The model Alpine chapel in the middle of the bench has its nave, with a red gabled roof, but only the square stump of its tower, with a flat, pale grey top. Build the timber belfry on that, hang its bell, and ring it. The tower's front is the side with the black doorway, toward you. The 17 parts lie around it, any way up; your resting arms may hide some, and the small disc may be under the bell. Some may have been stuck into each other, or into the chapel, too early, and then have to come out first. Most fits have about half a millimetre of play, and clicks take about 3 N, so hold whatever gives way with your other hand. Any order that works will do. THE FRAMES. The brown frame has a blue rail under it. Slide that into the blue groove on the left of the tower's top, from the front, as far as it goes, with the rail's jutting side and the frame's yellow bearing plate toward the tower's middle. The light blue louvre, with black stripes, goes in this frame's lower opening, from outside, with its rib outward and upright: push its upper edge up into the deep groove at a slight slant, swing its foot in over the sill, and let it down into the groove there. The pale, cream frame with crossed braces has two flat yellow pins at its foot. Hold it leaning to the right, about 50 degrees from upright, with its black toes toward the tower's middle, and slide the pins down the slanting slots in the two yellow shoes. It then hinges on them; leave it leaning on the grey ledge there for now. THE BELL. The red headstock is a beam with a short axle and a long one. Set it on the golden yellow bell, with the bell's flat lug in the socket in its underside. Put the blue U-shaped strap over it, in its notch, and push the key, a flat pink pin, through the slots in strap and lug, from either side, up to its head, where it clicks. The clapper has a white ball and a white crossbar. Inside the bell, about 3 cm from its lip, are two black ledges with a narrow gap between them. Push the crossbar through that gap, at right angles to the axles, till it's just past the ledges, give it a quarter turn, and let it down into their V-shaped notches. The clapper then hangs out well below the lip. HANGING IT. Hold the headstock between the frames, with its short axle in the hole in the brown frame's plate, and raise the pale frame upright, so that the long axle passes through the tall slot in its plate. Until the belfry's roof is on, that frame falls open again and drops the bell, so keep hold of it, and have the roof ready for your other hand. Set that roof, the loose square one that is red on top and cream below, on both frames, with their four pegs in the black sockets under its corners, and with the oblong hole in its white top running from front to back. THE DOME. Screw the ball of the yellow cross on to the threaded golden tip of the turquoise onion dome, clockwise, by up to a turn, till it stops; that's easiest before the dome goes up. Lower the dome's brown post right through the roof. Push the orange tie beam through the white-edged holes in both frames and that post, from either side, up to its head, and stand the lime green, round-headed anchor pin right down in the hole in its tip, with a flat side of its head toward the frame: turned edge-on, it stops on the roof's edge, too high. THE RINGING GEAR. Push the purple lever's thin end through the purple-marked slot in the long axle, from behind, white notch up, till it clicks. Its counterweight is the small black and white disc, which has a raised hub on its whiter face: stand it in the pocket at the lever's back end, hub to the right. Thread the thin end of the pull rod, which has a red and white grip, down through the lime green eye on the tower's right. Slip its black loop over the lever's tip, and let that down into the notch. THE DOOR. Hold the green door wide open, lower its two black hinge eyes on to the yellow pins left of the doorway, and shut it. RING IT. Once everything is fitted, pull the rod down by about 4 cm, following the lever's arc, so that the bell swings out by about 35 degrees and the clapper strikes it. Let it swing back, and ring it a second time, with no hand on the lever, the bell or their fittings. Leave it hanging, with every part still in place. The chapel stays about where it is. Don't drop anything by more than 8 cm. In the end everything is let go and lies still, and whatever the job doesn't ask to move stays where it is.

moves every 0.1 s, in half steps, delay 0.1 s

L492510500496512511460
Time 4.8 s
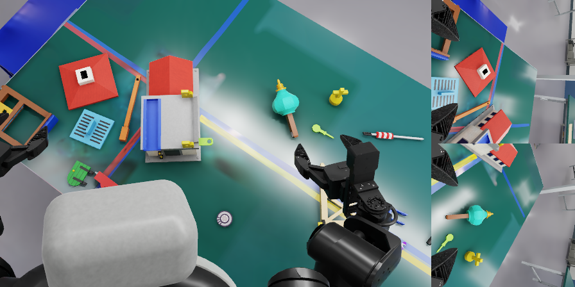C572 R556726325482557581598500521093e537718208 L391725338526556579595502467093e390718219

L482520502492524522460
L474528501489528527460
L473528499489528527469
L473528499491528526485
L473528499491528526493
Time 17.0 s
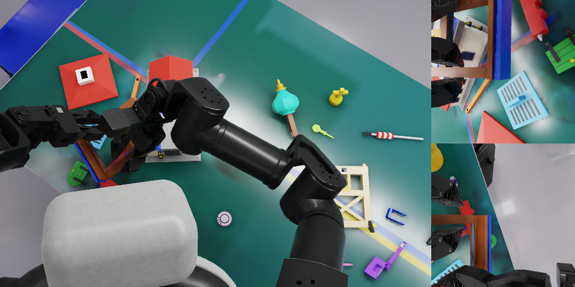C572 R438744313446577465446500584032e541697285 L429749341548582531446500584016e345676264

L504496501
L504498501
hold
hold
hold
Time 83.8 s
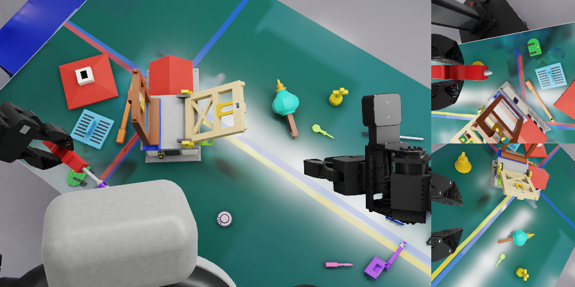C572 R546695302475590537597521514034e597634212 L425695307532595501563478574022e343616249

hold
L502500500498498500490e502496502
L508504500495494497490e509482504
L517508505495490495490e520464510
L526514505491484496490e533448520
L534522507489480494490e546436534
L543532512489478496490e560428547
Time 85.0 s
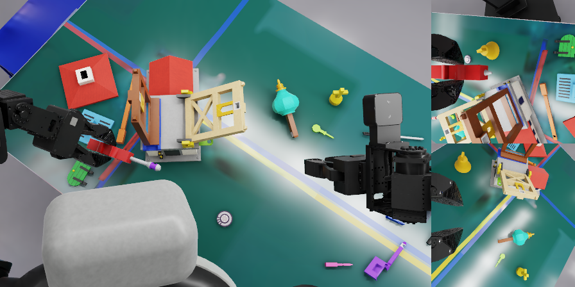C572 R547695302476590537597521514034e597634212 L447711312540592500530487594022e372595272

L571608467488482511490e626510611
L567612450490486512490e627528603
L560610435490488512490e622544592
L554600424490492512490e611554578
L545586420490494512490e598558562
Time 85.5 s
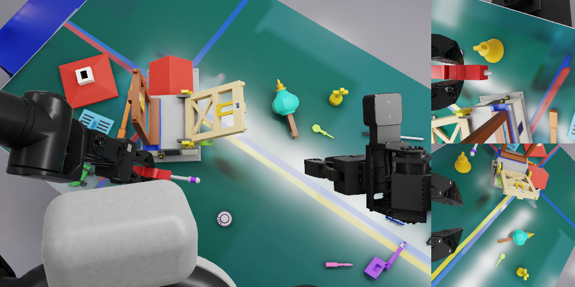C572 R547695302476590537597521514034e597634212 L463737301531595500515495599022e399600295

L536570423492496510490e582554545
L526550438493498507490e561542531
L514530460497500505490e536528517
L507512482e516512507
L500504492
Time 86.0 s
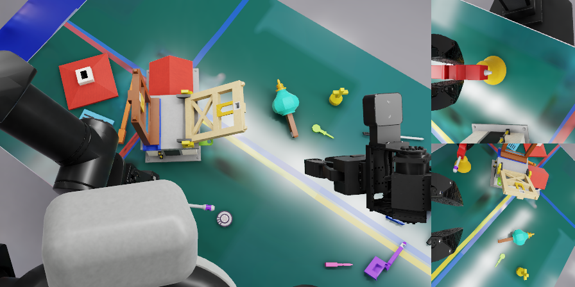C572 R547695302476590537597521514034e597634212 L469748290526597497513500599022e414609303

L501502496
L501500496
L501500496
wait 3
L500506498
L500512498
L498514500e473534520
L498514502e462540522
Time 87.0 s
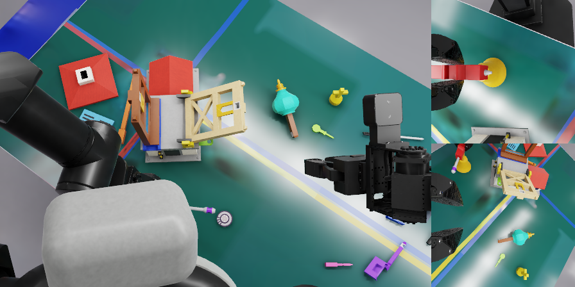C572 R547695302476590537597521514034e597634212 L468750289525597497514500599022e413611304

L506510501
L506510501
L502506502e472532514
Le471526510
L508498500
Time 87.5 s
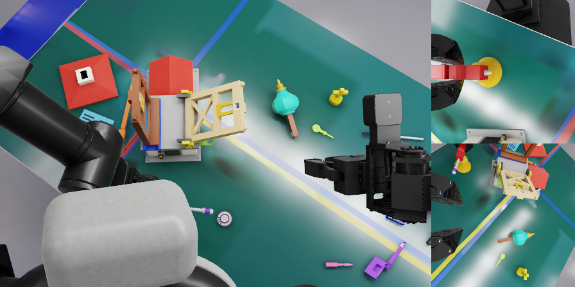C572 R547695302476590537597521514034e597634212 L468752289525597496513500599022e408618308

L505498503
L501500504
hold
hold
hold
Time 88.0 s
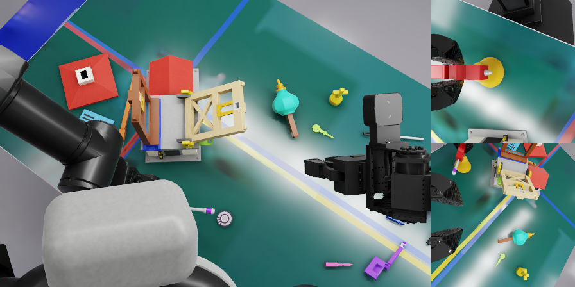C572 R547695302476590537597521514034e597634212 L469752289526597497512500599022e406620309

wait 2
L500500498
L497500496500498502490
L497506496
L499510496e478536513
L499512496e472542514
L507508496
L504510497
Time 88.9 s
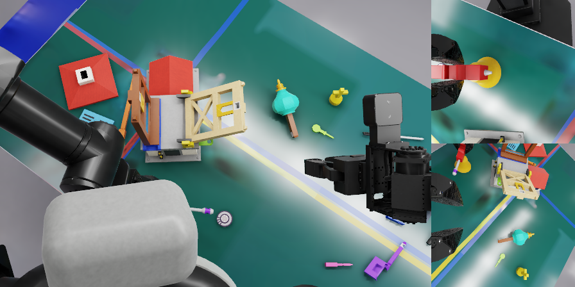C572 R547695302476590537597521514034e597634212 L468754289525597497512500599022e403625310

L502510500
L500510500e485530507
L500512500e483534507
L502510498
L502506498
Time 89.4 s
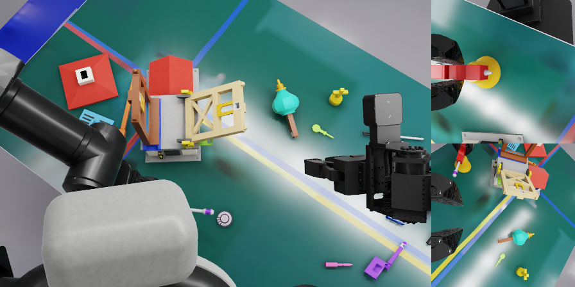C572 R547695302476590537597521514034e597634212 L468757289525597497512500599022e401630311

hold
Le492514502
hold
L500500500
L498498500
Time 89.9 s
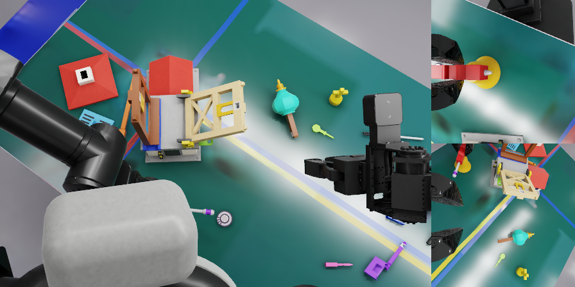C572 R547695302476590537597521514034e597634212 L468757289525597497512500599022e400631311

hold
hold
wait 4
L500500500500500500522
L500500500500500500522
L500500500500500500520
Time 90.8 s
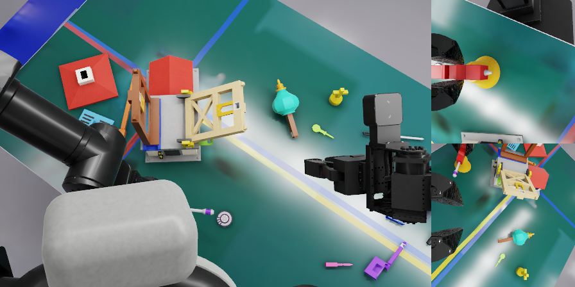C572 R547695302476590537597521514034e597634212 L468757289525597497512500599034e400631311

L500500500500500500509
hold
hold
hold
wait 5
R523520493494492493521 L494474499
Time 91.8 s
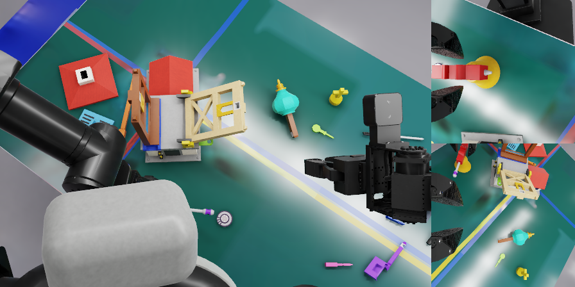C572 R547695302476590537597521514034e598635213 L468757289525597497512500599042e398630311

R547538489489482486521 L488448500
R549542492487480486516 L468446513
R545538493487482488506 L449458520502500502500
R537532493488484490500 L443470520
R537532493488486490500 L441476520501500504500
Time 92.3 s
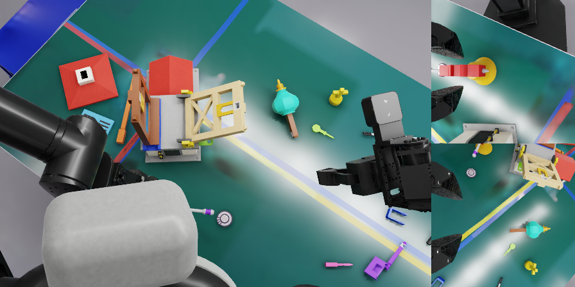C572 R559705299483596524595510528054e599638220 L459746291524597497512500599042e389622306

R540534494487484488500 L433480524501500506500
R539534492487484488500 L433480524
R535534493490484490500e501498526 L433482522501498504500
R538534494489482488500e497478517 L431484522
R536536489487482486500 L433484524501498504500
